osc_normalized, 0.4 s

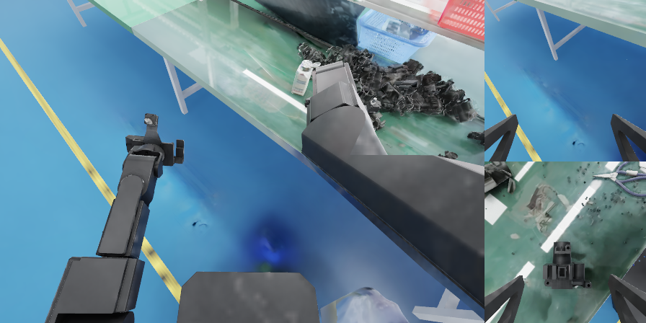R 649 -279 86, -3 -47 -88, -99 10 -2, 90. L 601 269 102, 84 9 -54, 1 -99 -16, 99. Base. Camera 220 26 618, 52 1 -85, 1 -100 0

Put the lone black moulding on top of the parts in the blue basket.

[-0.021, 0.053, -0.060, 0.051, 0.038, -0.004, -0.82, 0.000, 0.000, 0.000, 0.000, 0.000, 0.000, -0.99, 0.000, 0.000, 0.000]
